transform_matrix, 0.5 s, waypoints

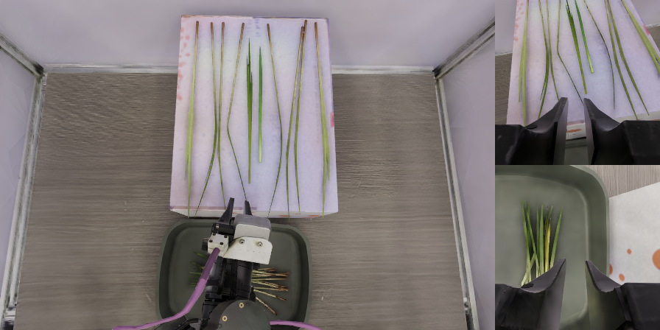R 198 38 162, 41 66 -63, 87 -7 49, 21. L 342 0 337, 96 -14 -24, -16 -98 -8, 16. Camera 298 -5 851, 21 -2 -98, -1 -100 2
right matrix: -0.282 0.869 0.407 0.198 0.746 -0.068 0.662 0.038 0.603 0.491 -0.629 0.162; gripper: 0.021
left matrix: 0.226 -0.159 0.961 0.342 -0.112 -0.984 -0.137 0.000 0.968 -0.077 -0.240 0.337; gripper: 0.016

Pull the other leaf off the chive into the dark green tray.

done
